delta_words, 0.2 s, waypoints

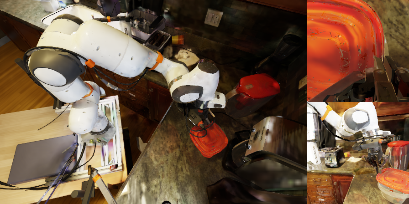R 225 711 308, 11 98 -18, -51 21 83, 9. Camera 1067, 0 85 52, 100 0 0

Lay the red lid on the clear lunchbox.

R right 22 down 18 away 21 cw 1 close 9
